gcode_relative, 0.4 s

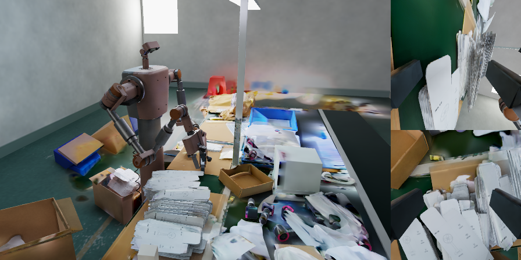R 505 -386 230, 34 -2 -94, -7 -100 -1, 78. L 425 -114 55, 27 -88 -40, 12 -38 92, 78. Camera 944 -1676 907, -32 88 -34, 94 34 0

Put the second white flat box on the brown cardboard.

T2 G91 G1 X3.3 Y-9.3 Z1.5 A-0.2 B0.3 C0.1 S37.2
